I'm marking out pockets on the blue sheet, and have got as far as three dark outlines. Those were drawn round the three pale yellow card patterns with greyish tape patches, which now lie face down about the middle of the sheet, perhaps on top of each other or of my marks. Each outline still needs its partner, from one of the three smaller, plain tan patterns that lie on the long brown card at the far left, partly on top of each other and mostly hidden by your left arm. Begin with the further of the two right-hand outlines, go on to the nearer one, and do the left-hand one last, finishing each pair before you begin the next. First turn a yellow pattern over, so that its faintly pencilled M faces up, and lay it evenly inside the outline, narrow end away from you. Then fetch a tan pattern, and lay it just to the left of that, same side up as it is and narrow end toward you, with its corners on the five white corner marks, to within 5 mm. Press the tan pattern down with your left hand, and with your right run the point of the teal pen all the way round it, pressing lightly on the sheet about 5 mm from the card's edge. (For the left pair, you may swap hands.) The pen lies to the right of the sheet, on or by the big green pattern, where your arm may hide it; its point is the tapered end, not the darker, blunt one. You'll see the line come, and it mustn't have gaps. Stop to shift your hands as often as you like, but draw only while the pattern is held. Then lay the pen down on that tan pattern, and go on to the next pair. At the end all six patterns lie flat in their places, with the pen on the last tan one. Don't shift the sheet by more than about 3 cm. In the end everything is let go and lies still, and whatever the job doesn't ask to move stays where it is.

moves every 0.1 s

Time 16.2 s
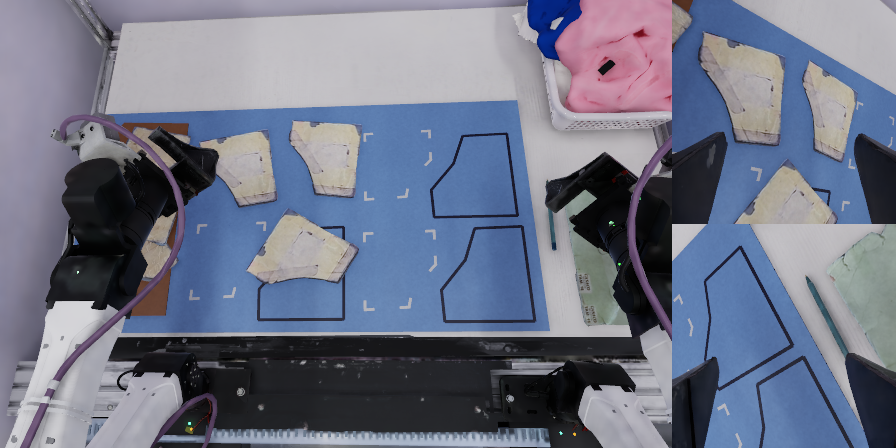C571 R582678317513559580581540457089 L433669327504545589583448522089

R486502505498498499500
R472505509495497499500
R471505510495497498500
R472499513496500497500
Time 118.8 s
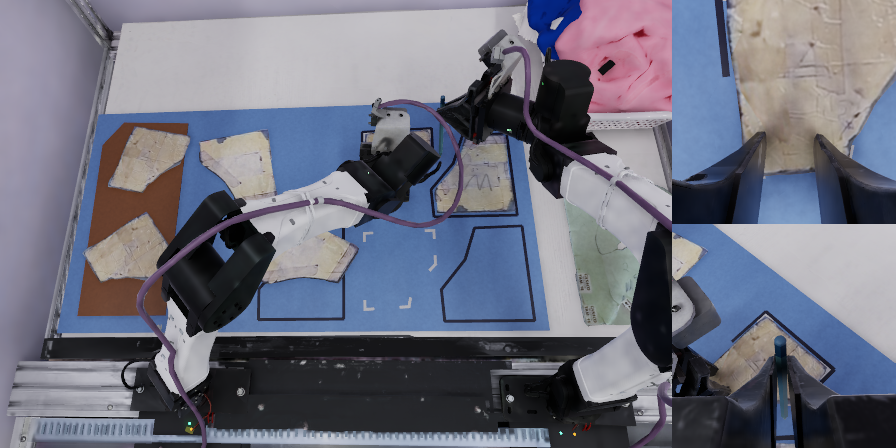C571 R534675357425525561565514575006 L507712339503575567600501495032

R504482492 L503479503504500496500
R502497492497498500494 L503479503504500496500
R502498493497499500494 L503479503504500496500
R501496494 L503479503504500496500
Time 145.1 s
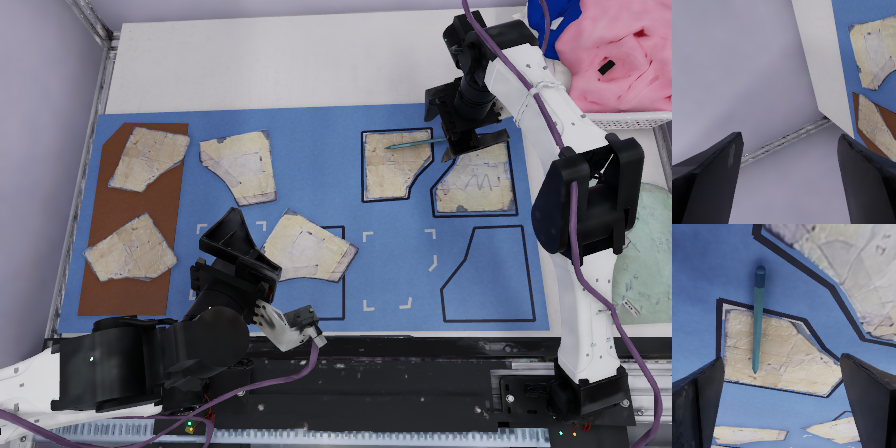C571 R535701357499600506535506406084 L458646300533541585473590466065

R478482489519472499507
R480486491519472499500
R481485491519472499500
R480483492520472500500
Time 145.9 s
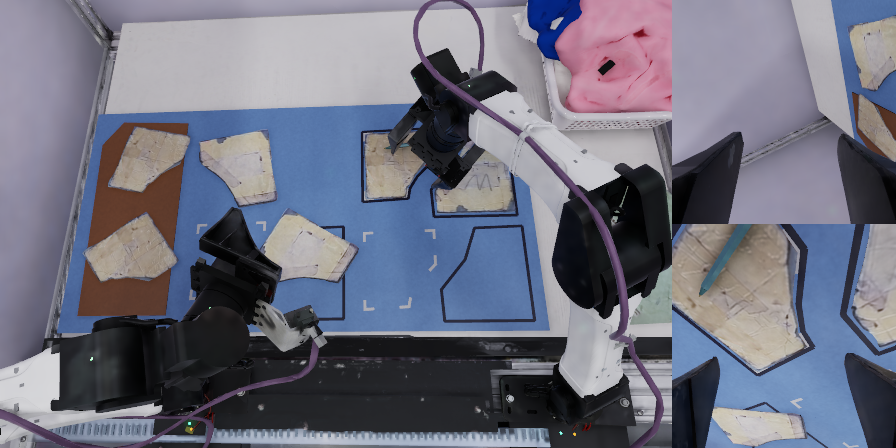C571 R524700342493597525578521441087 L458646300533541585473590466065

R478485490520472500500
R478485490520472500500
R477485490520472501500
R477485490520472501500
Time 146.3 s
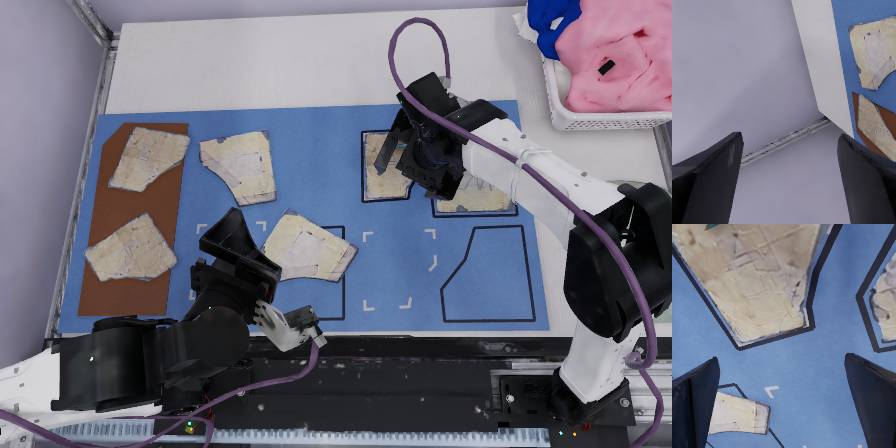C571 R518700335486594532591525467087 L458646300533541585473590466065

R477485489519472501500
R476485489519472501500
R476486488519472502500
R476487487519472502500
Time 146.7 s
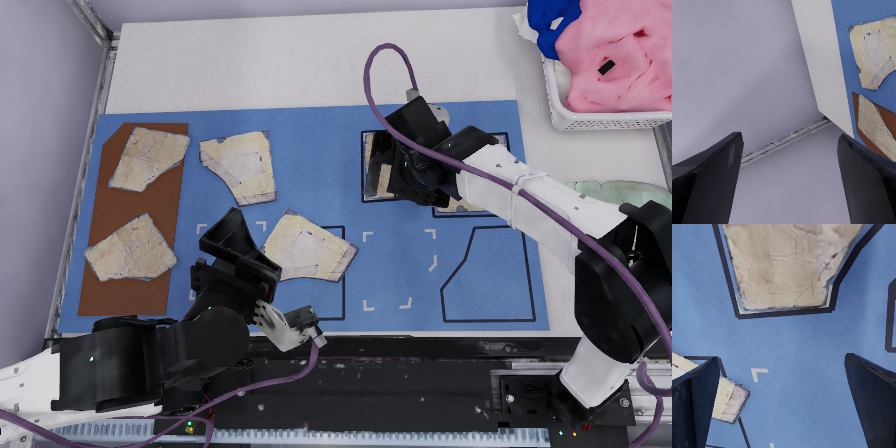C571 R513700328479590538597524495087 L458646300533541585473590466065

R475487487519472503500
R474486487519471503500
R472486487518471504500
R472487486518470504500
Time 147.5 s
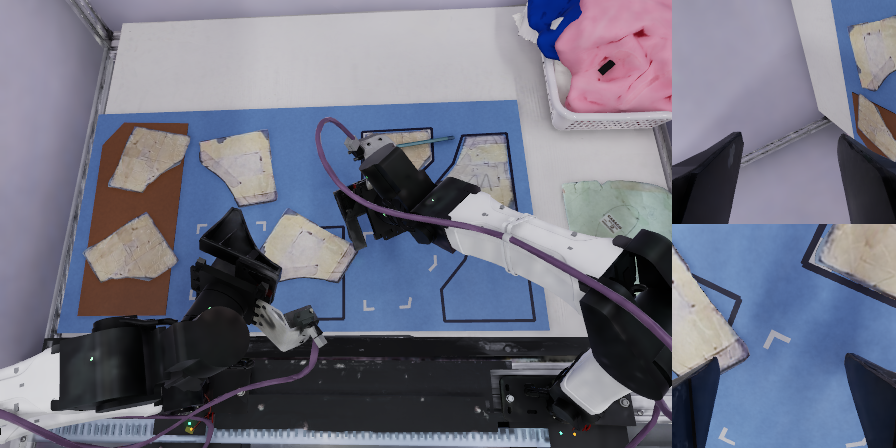C571 R504702315462584540585515550087 L458646300533541585473590466065

R470489482517470505500
R470491481517470506500
R470492481516470506500
R471493482516471506500
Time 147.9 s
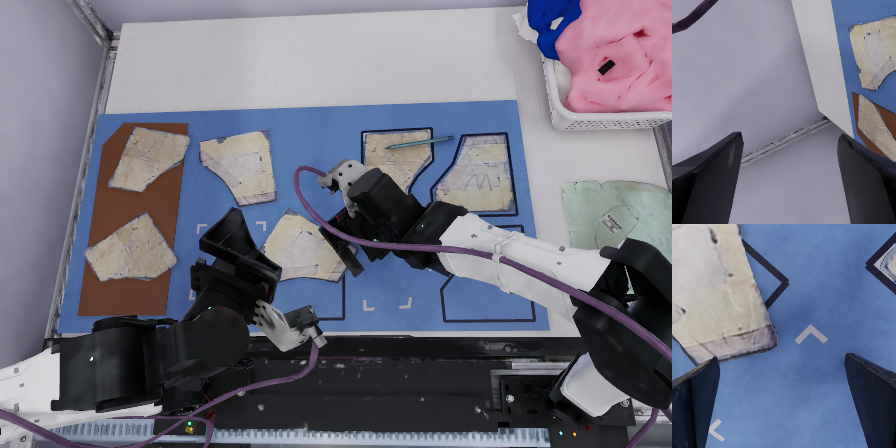C571 R499705308454581536569507572087 L458646300533541585473590466065

R472493485515473507500
R475493488513477507500
R480496491510482507500
R482498494508486508500
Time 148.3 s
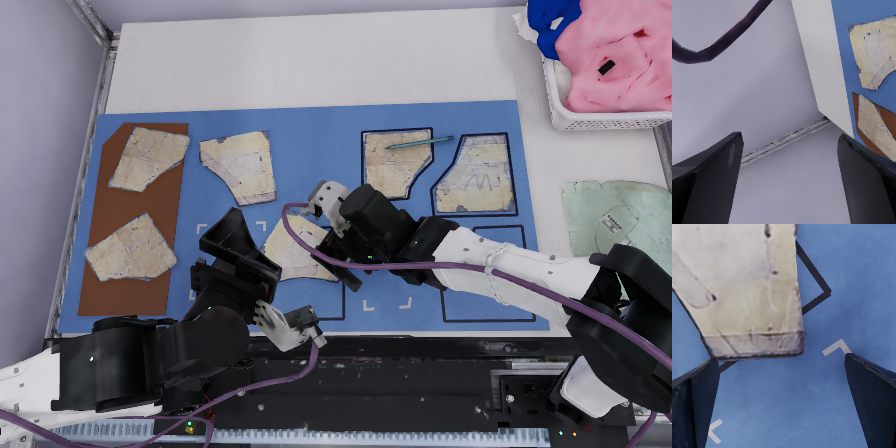C571 R495706304447578533553500585087 L458646300533541585473590466065

R485500495507489507500
R486503494505491507500
R486503494505492506500
R486505494504492506500
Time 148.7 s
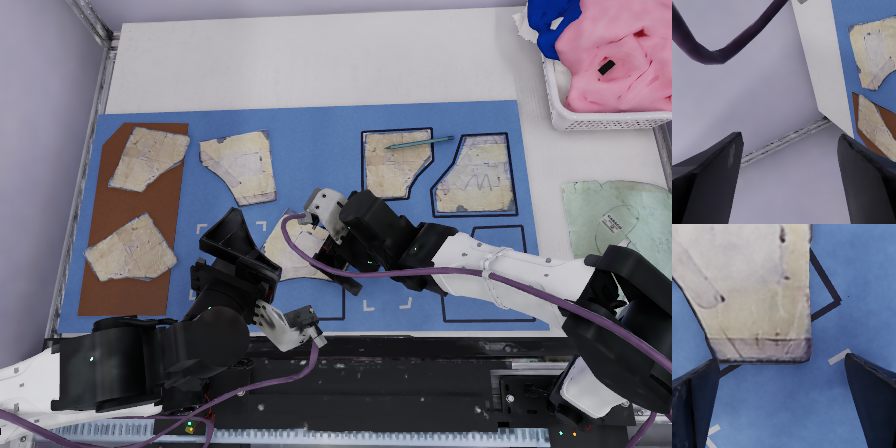C571 R494707304444576533548497588087 L458646300533541585473590466065

R487507494504492506500
R488505495503493506500
R489502495502494506500
R489499496502495506500
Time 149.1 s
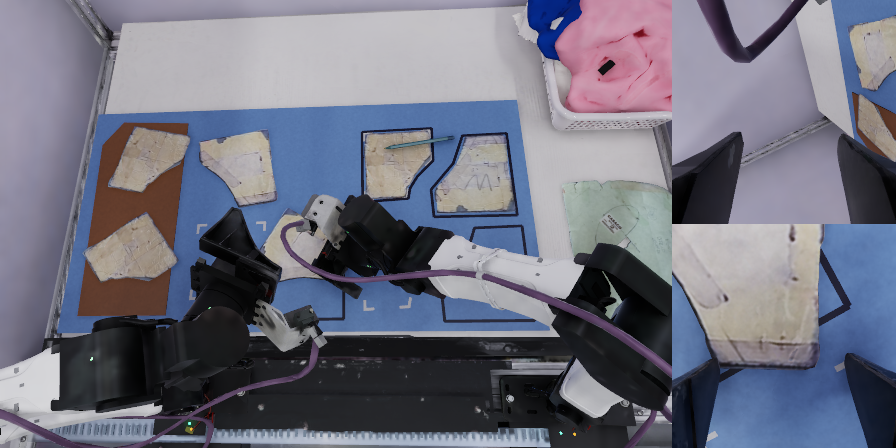C571 R493709303443576532545496589087 L458646300533541585473590466065

R490498496502496506500
R490498496501496506500
R491499496501497505500
R492498497501497505500
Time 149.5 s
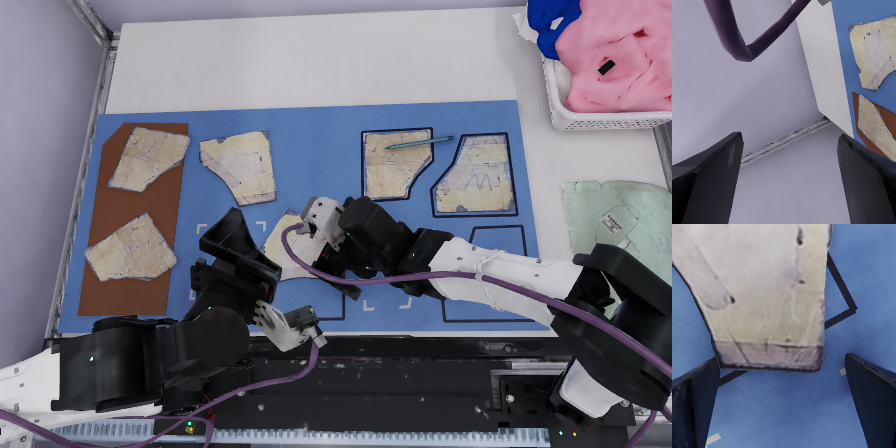C571 R492710302441575531544497590087 L458646300533541585473590466065

R493497499501498504500
R495497500501499503500
R497498501
hold
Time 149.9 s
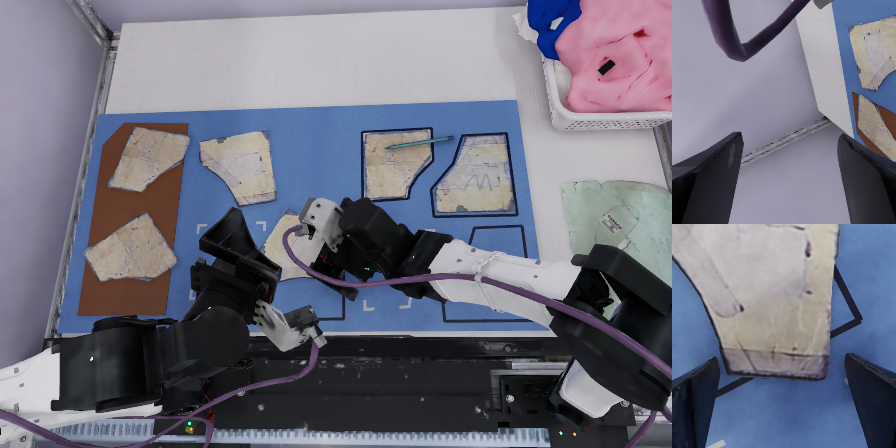C571 R490709302438572531542497591087 L458646300533541585473590466065

hold
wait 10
R501501499
R500501497500500500500
R500501497
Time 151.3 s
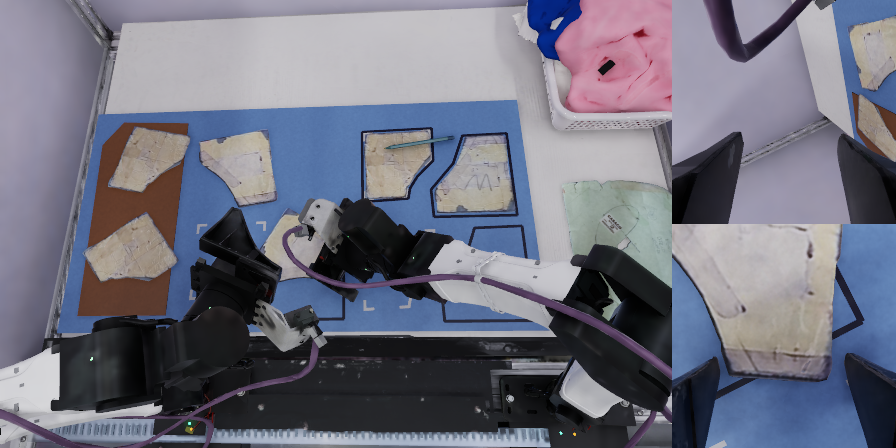C571 R490709302438572531542497591087 L458646300533541585473590466065

hold
R499498501
R499497503
R499497503
R499497502
R500500502
R500503501
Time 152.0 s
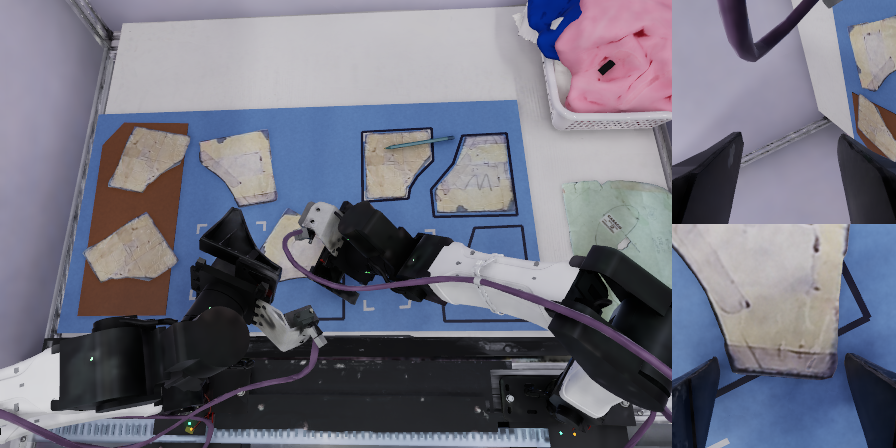C571 R491710301438573530541497591087 L458646300533541585473590466065

R500505501
R500507501500500500500
R499509501
R499509501
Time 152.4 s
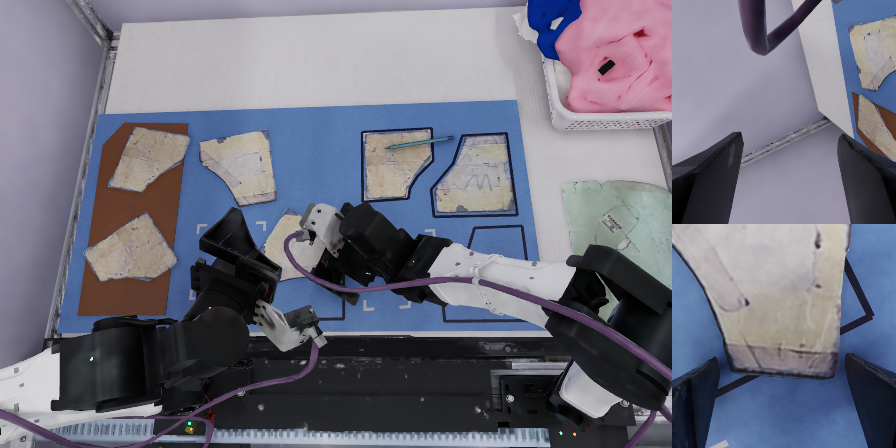C571 R491711301439573530541497591087 L458646300533541585473590466065

R500508501
R500505501
R500505501
R500505500
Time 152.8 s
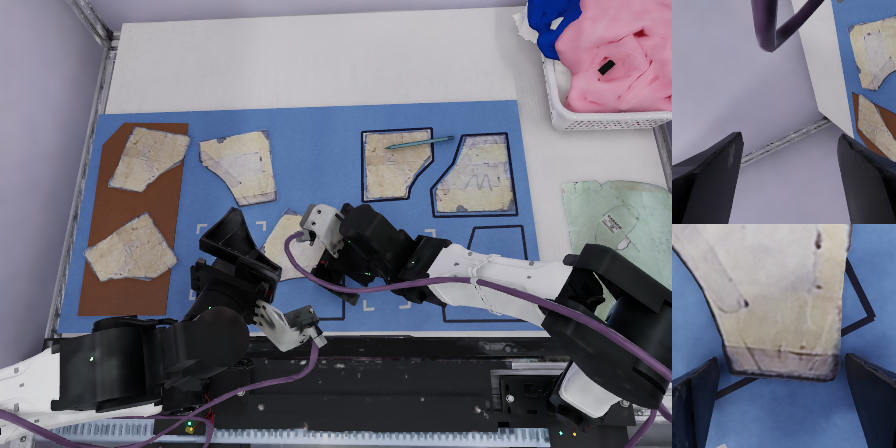C571 R491712301438572530541497591087 L458646300533541585473590466065

R500505500
R501505500
R501505500
R501505500
R501505499
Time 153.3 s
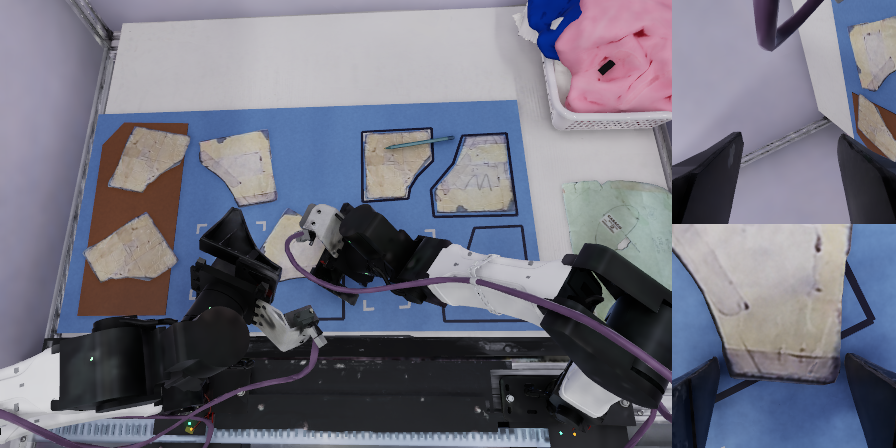C571 R490712301437572531541497591087 L458646300533541585473590466065

R502505499
R502505499
R502505499
R504507498498500497500
R506509497498500496500
R506510497497500496500
R506510496497500496494
R506510496497500496494
R505510496498500496489
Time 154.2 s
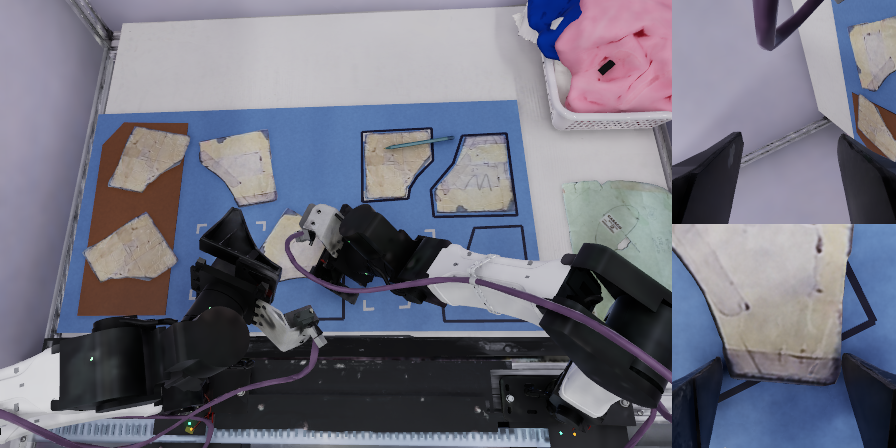C571 R490712301437572530541498591082 L458646300533541585473590466065

R506510496498500496489
R506510496498500496489
R508508496498500495489
R508508496498500495494
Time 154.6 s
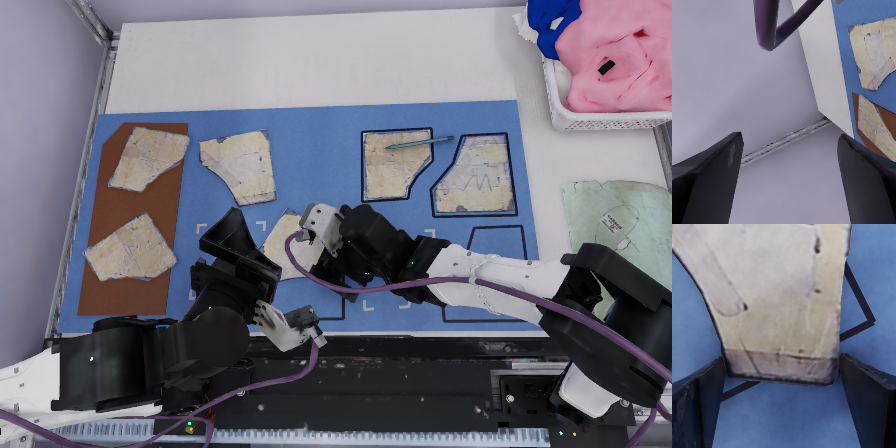C571 R490712301437571531542498591079 L458646300533541585473590466065

R508508496497500495494
R508508496497500495494
R507508495497500495504
R507508495497500495500
R507508495498500495500
R508508496498500495500
R508508496498500495500
R508508497498500495500
R508508496498500496500
R501495501501500500500
R495481506504501505500
R493476507505500507500
R491468508506500508500
R490460509506500509500
R490460508506500508500
R490462508506500508500
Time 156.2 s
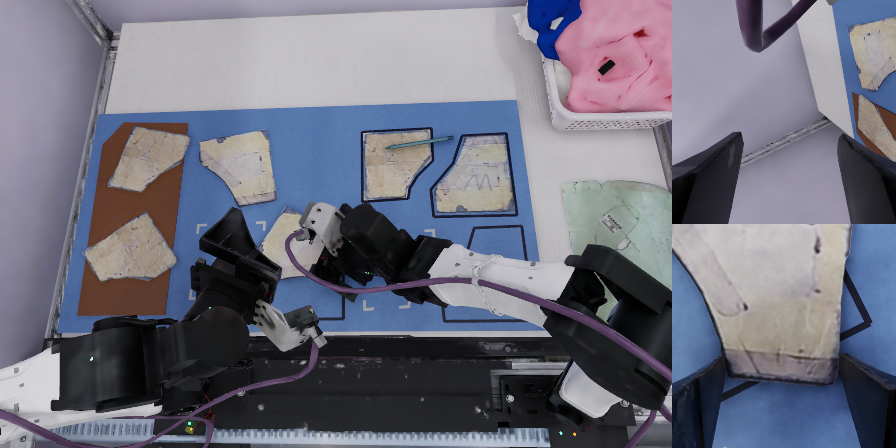C571 R490710301436570531542497591079 L458646300533541585473590466065

R490465507506500507500
R491469508505500507500
R491469508505500507500
R491469508505500507500
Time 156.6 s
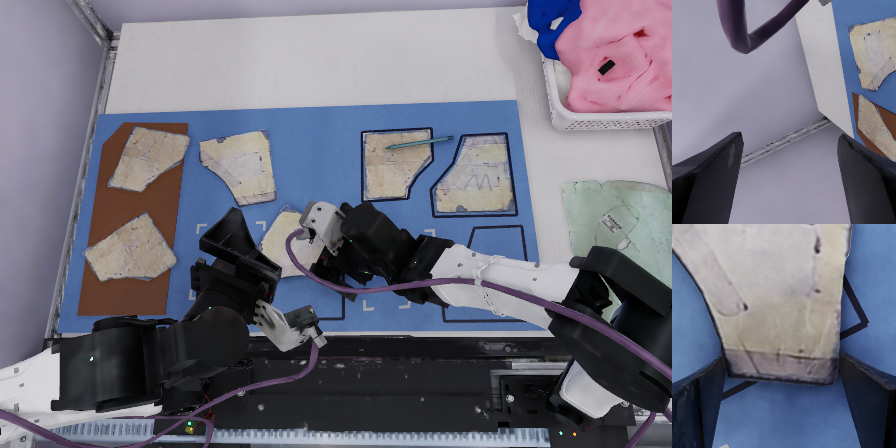C571 R489708301436570532542497591079 L458646300533541585473590466065

R491458511503498508500
R493451515500495508500
R497450520495491508500
R504457522491487508500
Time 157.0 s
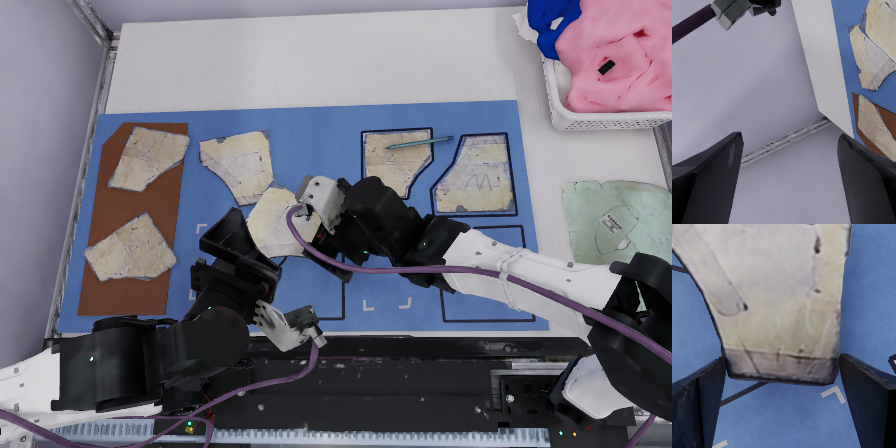C571 R487693308429562532540499592079 L458646300533541585473590466065

R506474513490486505500
R506479507487482505500
R504480504485479506500
R501487501486482505500
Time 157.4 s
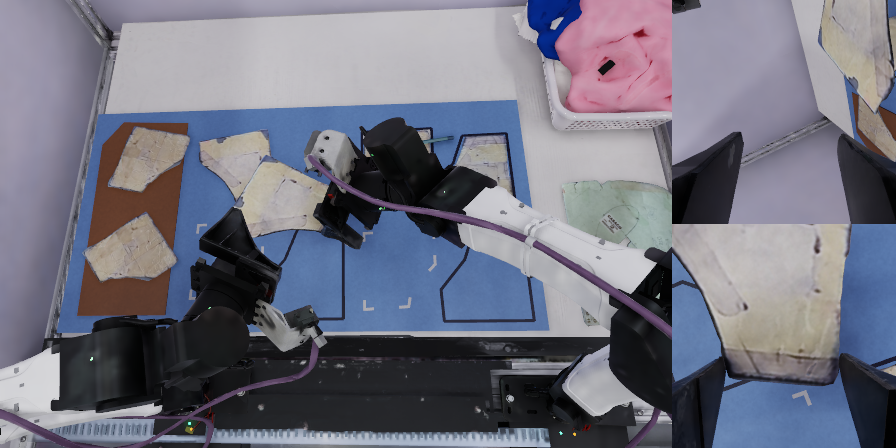C571 R489680317421558521530507595079 L458646300533541585473590466065

R503489505485482506500
R504492502482479505500
R503487505481477507500
R504481508481477508500
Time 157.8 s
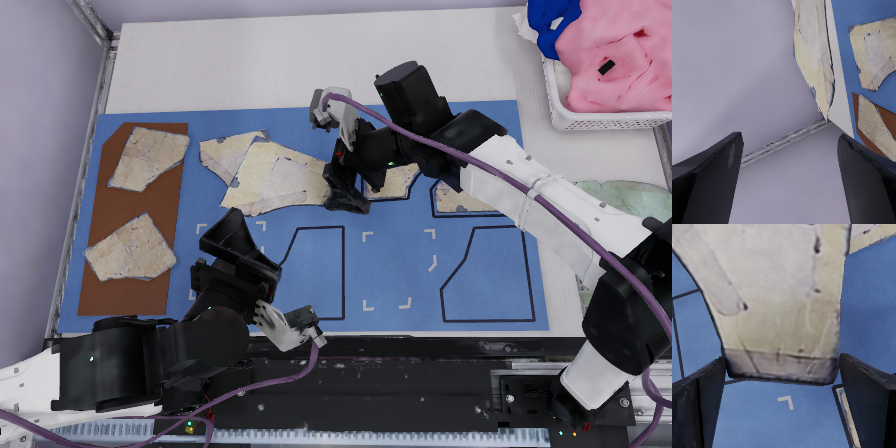C571 R489672324416554505516516597079 L458646300533541585473590466065

R504484496482479507500 L503504509
R501490484482481506500 L505508516
R501498476483484504500 L506510519500501500500
R501505478485488503500 L508510518
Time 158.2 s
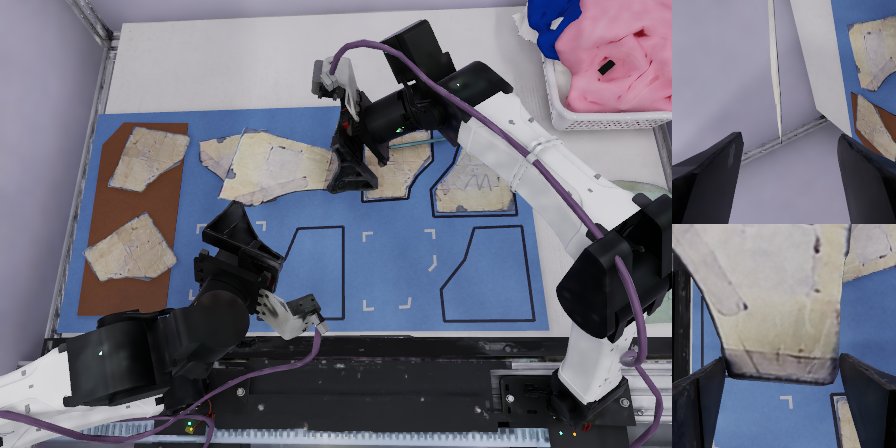C571 R490665326413549489502524597079 L458648303531542585474590465065

R502509484488492502500 L512507515500504499500
R502511489490495501500 L512506513500504499500
R501511493491496501500 L510506512500503500500
R501511494492497501500 L509506511
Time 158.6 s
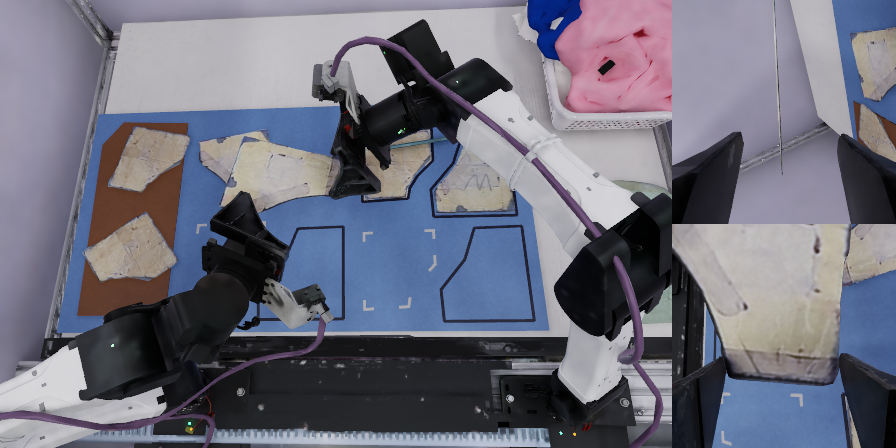C571 R490665323414548485499528596079 L460650307533541585474590466065

R500510495492497501500 L508506510
R500509496494497501500 L507506510
R500506497495498501500 L506507510
R499501498 L504505508500501500470
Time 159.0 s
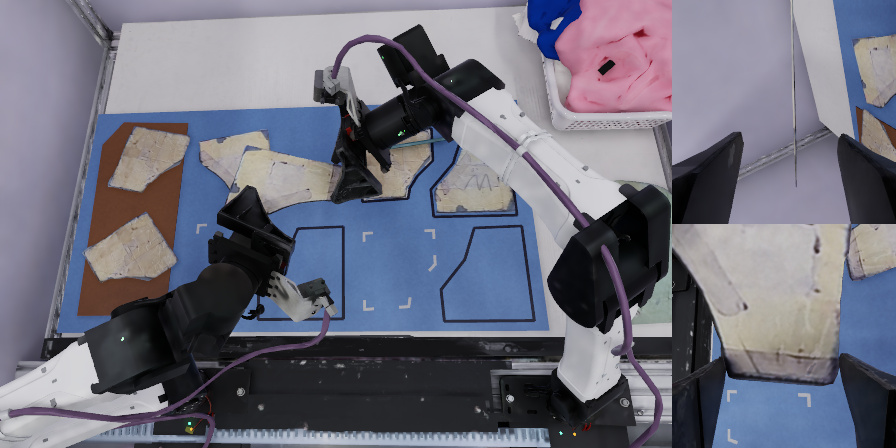C571 R490668322414547480497534594079 L462651309534541585474591466061

R499497499 L503504505500501500470
R499496500 L502503503500501500479
R500497501 L501503503
R500498501 L501504502
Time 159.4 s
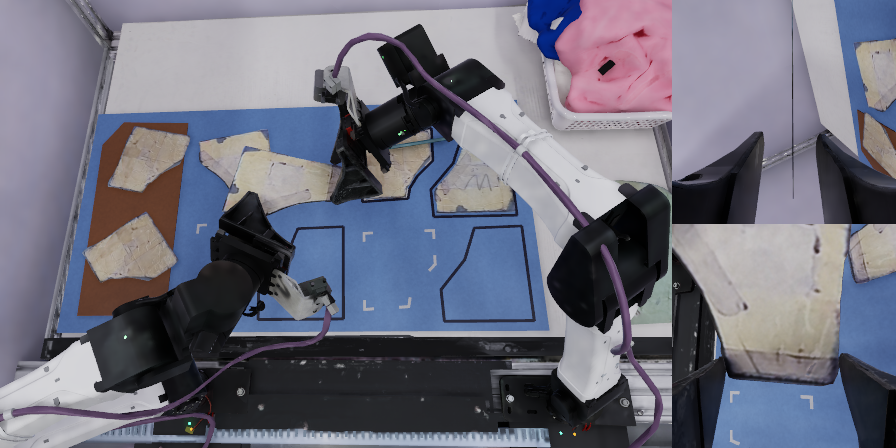C571 R490668322414546479496534594079 L462651310535541584474591467036

L500504502
L500503502
L500502502
hold
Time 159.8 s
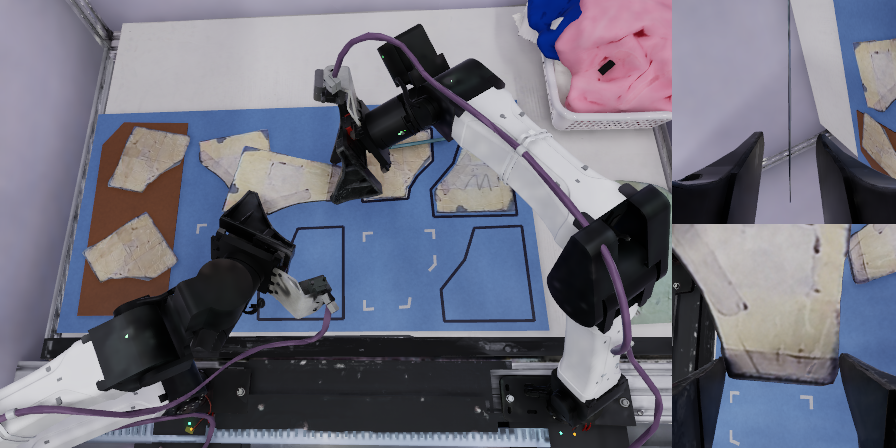C571 R490668322414546479495534594079 L462651310535541584474591467036

hold
hold
hold
hold
R500500500501500500490 L500500500499500500464
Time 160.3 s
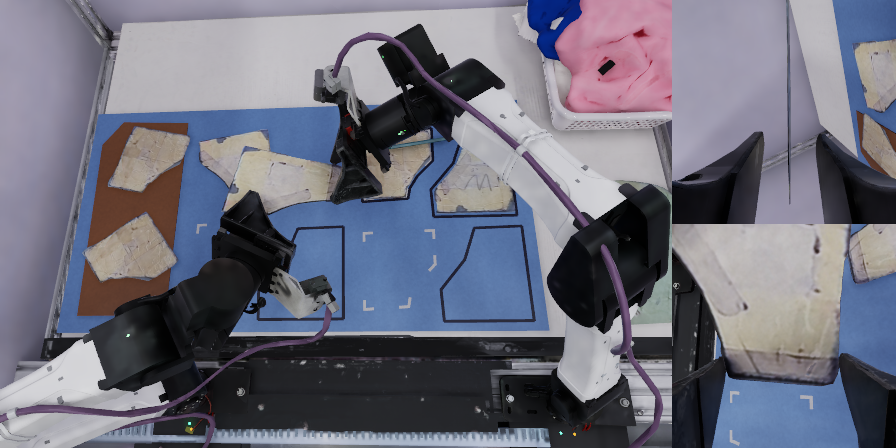C571 R490668322414546479495534594079 L462652311535541584474591467029

L500500500499500500464
L500500500500500500477
hold
hold
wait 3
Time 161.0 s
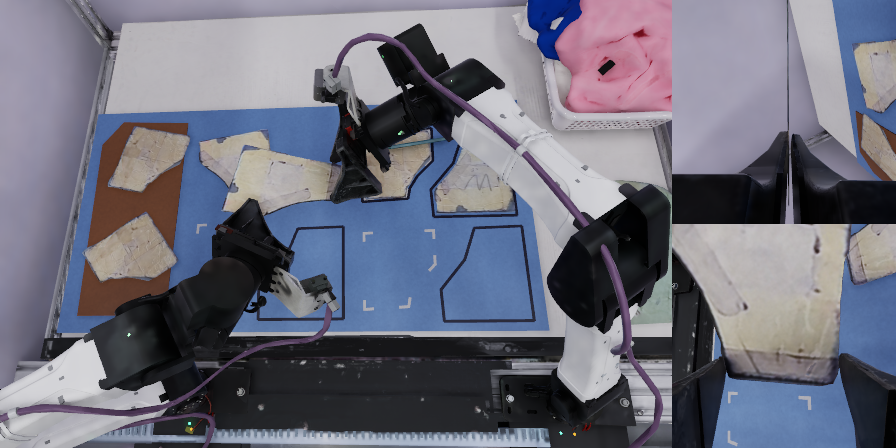C571 R490667322413546479495534594079 L462652311535541584474591466001

R501500499500500499514
R501500500500500499510
R501500499500500499508
hold
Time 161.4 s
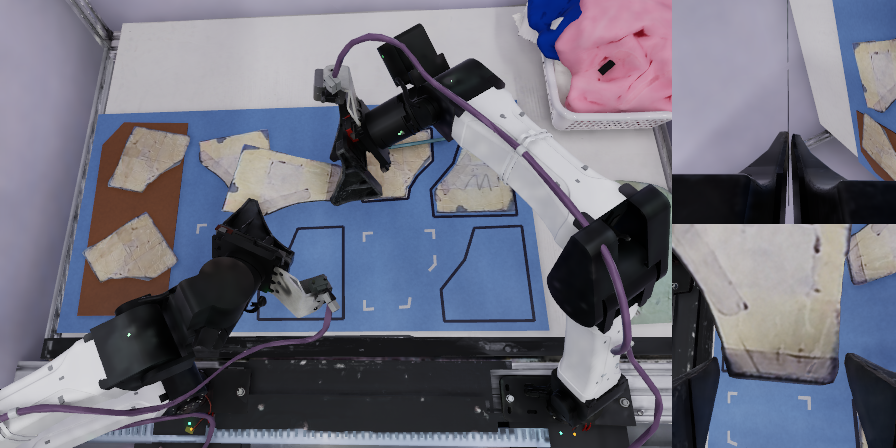C571 R490667322413546479495533594088 L462652311534541584474590467002

hold
hold
hold
R509493502
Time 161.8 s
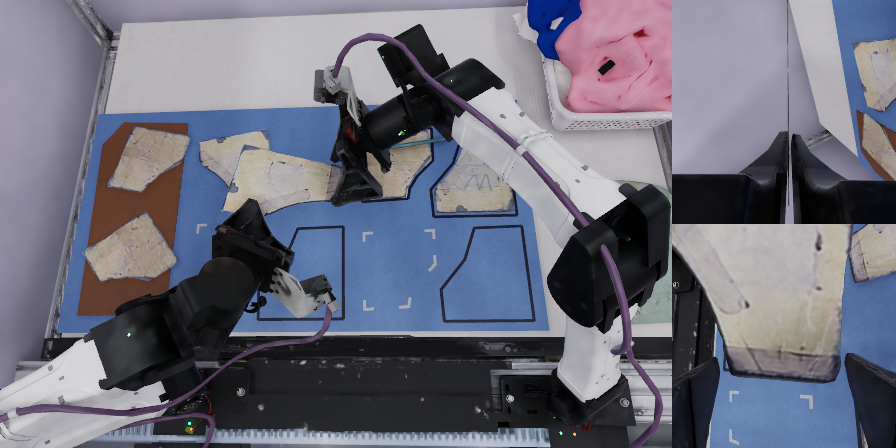C571 R490668322414546479495534594088 L462652311534541584473590466002

R517487505
R530481510501507500500 L498502499495500498499
R539477513501513501500 L497506498491500496499
R536481509500513502500 L498506498489500495499
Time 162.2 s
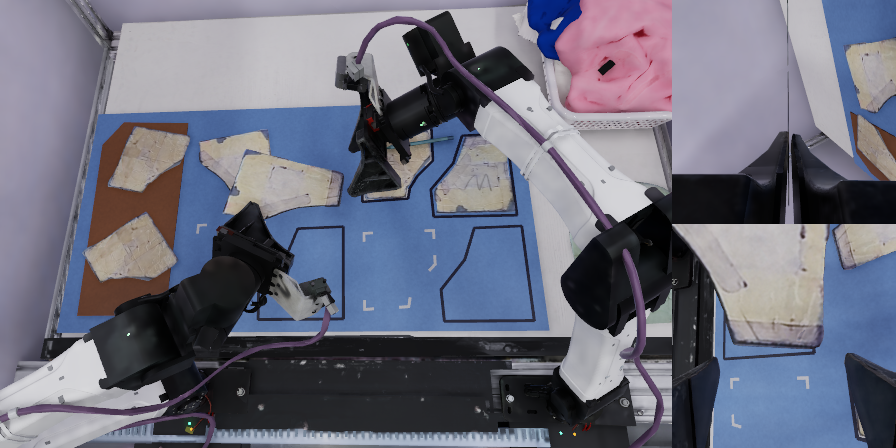C571 R499663324413547485502534594088 L462654310535546582472588463002

R531485507499518502500 L501503501485499490499
R524492509498521502500 L506500503481499487499
R523500509497526501500 L511502504476499485499
R522499514498529502500 L515506503473500484499
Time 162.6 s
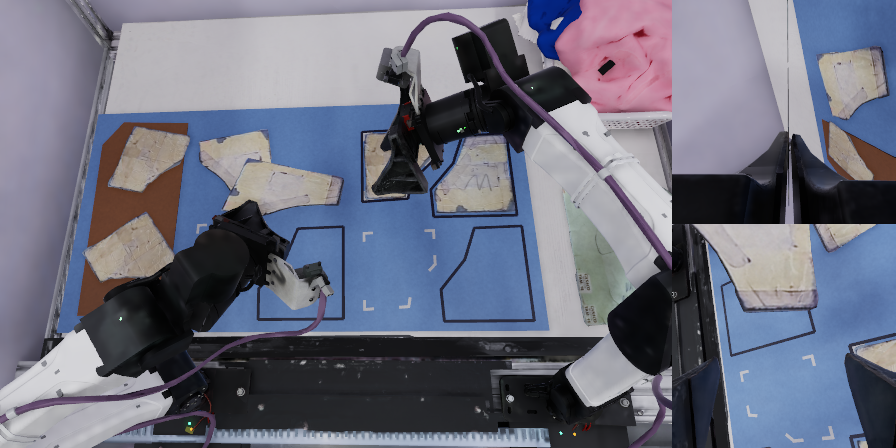C571 R508660323411546500519536591088 L461656313537556574480583448002

R520497517499531502500 L517508502472501484499
R519495519500532503500 L519509500471501483499
R518496520500533503500 L520508500471501483499
R519498520500533503500 L521507500471501483499
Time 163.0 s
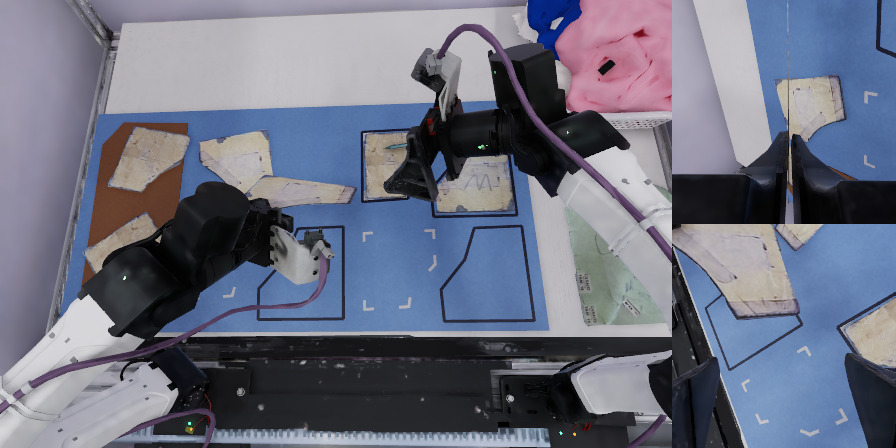C571 R515659323414546524543537583088 L464661316543569559490568427002

R519499520500534503500 L522506500471501483499
R519499520500534503500 L522505499471501483499
R520500520500535503500 L522505499471501483499
R519499519500534503500 L522504498471501483499
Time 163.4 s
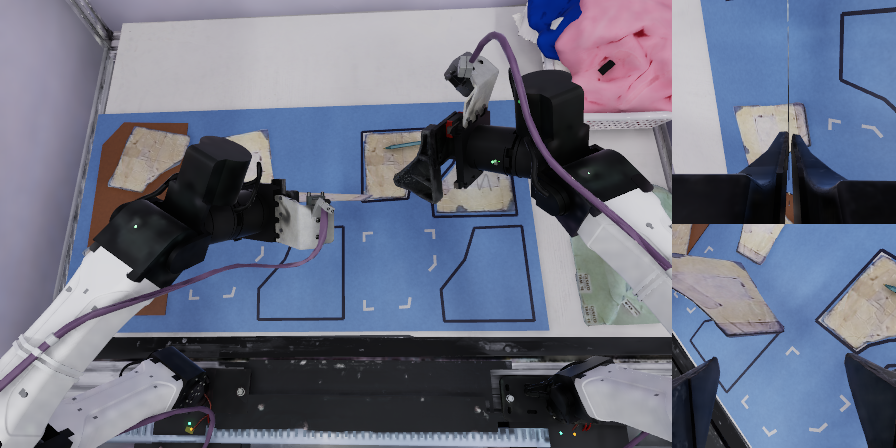C571 R521659324425547547565538566088 L468666319552576540499548412002

R518500518500534503500 L523504498471500483499
R518500517500534503500 L523504498471500483499
R518502515500534503500 L523503498470500483499
R519502515500535503500 L522502498470499483499
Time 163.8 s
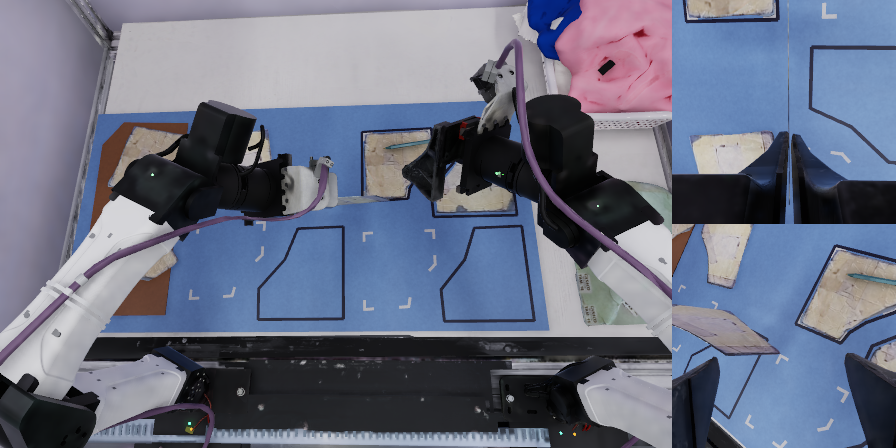C571 R525659324441547565580539545088 L473671321560577521504524403002

R520502515500535504500 L523501498470499482499
R521502515500536504500 L523501497469499482499
R522503515501536504500 L523500497469499482499
R522503514501536503500 L523499498469499482499
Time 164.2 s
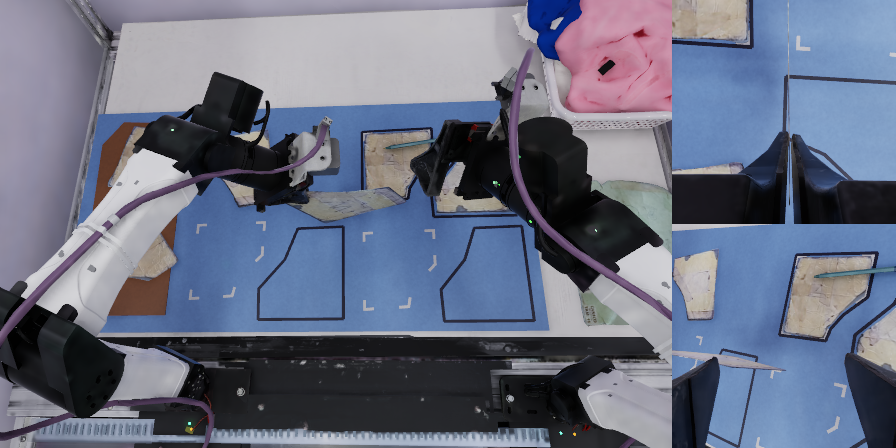C571 R529660325461548578589540521088 L478676323569572504508497400002

R522504513501537503500 L523499497469498482499
R523505512500537503500 L523498497468498482499
R524508510500537503500 L524497497468498482499
R526509508499538502500 L524496498468498481499
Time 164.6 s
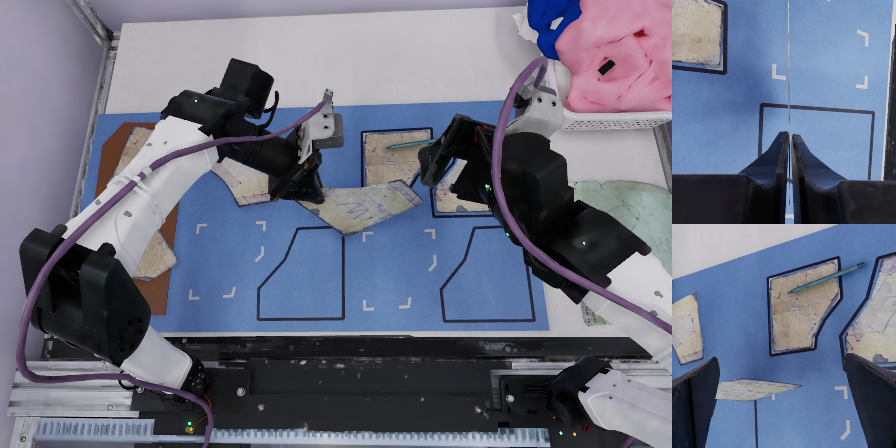C571 R533660326483548586591541495088 L484681324577562488508471405002

R525510508499538501500 L524496498468497481499
R523511507499538501500 L523495499467497481499
R520509508500536501500 L522494500469496482499
R518506508501533501500 L521492500472496483499
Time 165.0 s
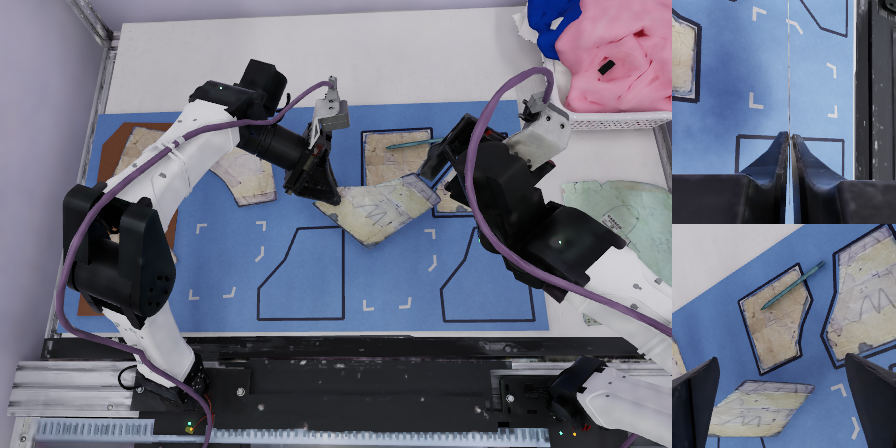C571 R536663326508551586585541468088 L490686323584548475506447416002

R516504507502529500500 L518490499475497484499
R513503506502522500500 L514486501482497486499
R510504505502518499500 L512487502486498488499
R506505504502515499500 L511488502488498489499
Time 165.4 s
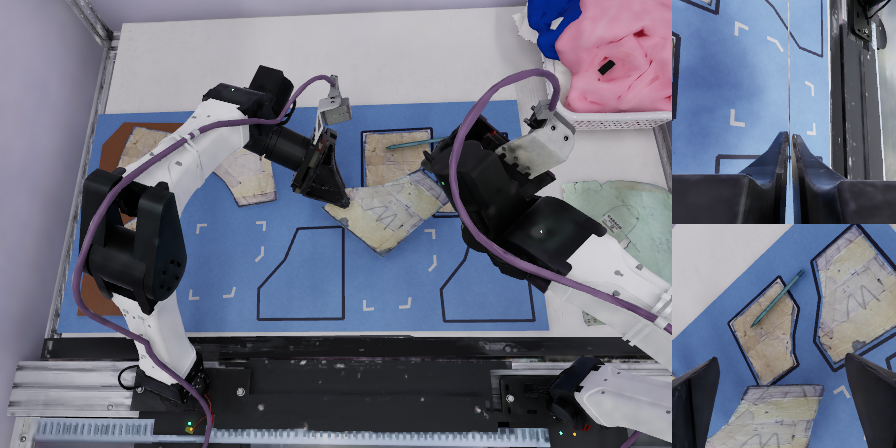C571 R538664327521552583578542454088 L494687322588538471503435424002

R503506505503513498500 L512490502489498490499
R501507504502512498500 L512493502488498490499
R501507504502512498500 L513495501488499491499
R502504505503511498500 L510496499489499492499
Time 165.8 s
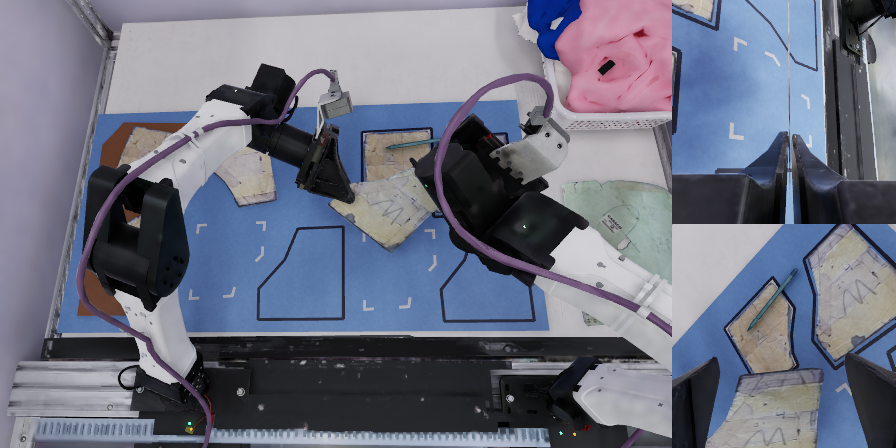C571 R537666327526553581574542448088 L496687324590533472502432427002

R502502505503509497500 L508496497490500493499
R504501505503508497500 L505495496491500494499
R504500506503507497500 L504495495492501494499
R504500506503506497500 L504495494492501495499
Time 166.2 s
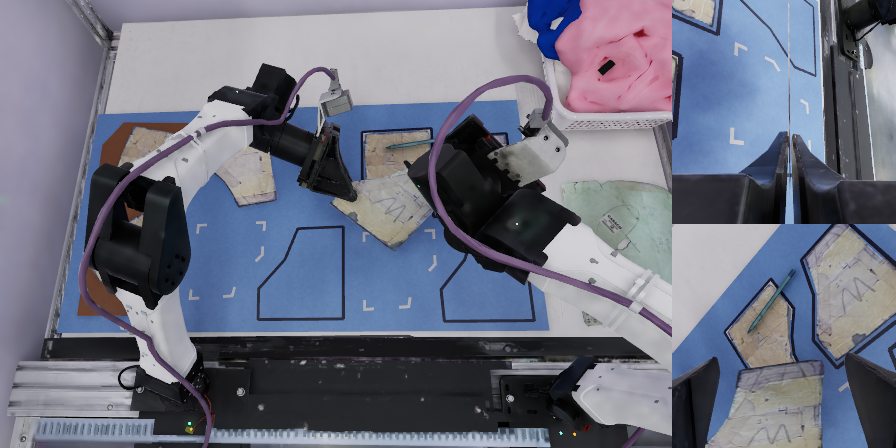C571 R537666327529553580572543446088 L497687324591531472502430428002

R503501506503505496500 L504496494492501495499
R503501505503504496500 L503496495493501496499
R502499503502503497500 L502496495495501496499
R502497502 L501496496497501498499
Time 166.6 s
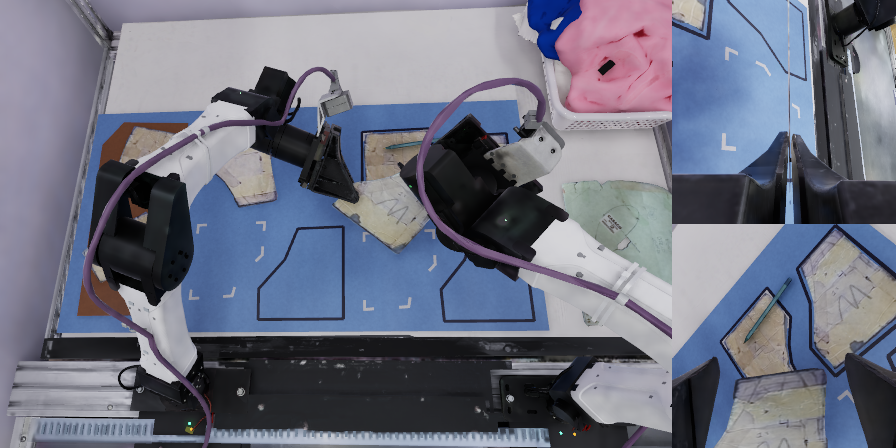C571 R538667328534550580572541444088 L498687324592526470499427432002

R501497501 L501496497
L500498498
hold
R500502499
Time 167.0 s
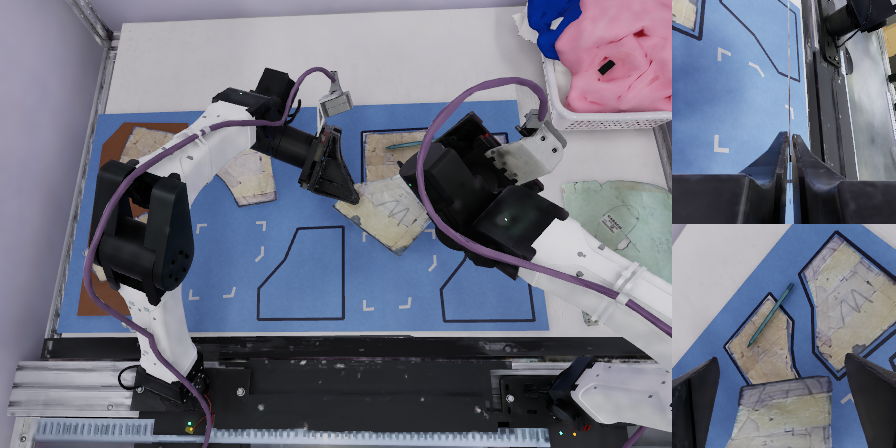C571 R538666328535549580571542443088 L498687323592525469498425434002

R500502499
R500502499
R499502499 L500500502
R500502499 L500500502
L500500502
L500500502
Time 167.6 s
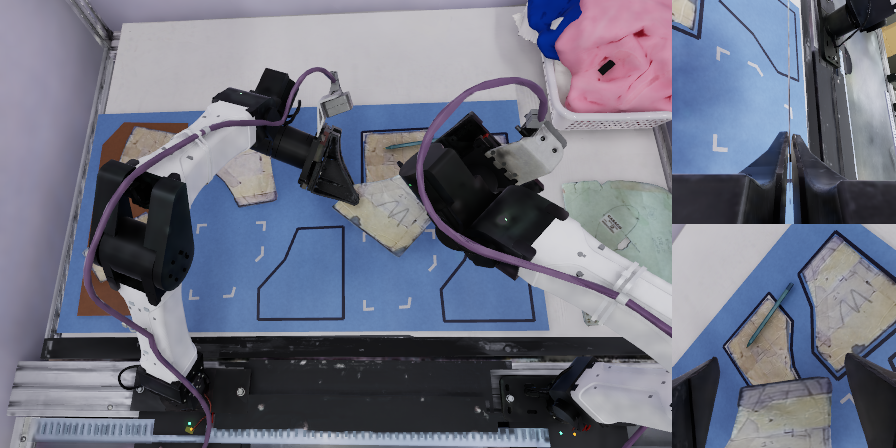C571 R538666328535549580571542443088 L498687322592525469498425434002

L500500502
hold
hold
hold
